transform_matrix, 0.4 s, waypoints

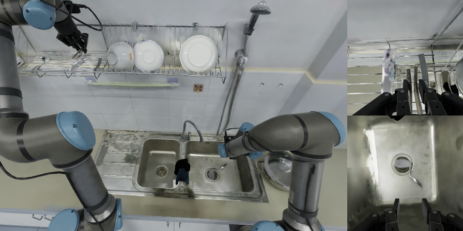R 517 -400 81, 2 8 -100, 100 -6 1, 44. L 646 430 757, 33 -1 -95, -1 -100 0, 23. Camera -104 -39 1162, 67 4 -75, 5 -100 0
right matrix: 0.060 0.998 0.019 0.517 0.995 -0.061 0.075 -0.400 0.076 0.014 -0.997 0.081; gripper: 0.044
left matrix: 0.946 -0.012 0.325 0.646 -0.010 -1.000 -0.008 0.430 0.325 0.004 -0.946 0.757; gripper: 0.023

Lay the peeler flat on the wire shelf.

right matrix: -0.338 0.941 0.006 0.548 0.941 0.338 0.017 -0.413 0.014 0.012 -1.000 -0.030
left matrix: 0.945 -0.012 0.327 0.680 -0.010 -1.000 -0.007 0.436 0.327 0.003 -0.945 0.721; gripper: 0.000
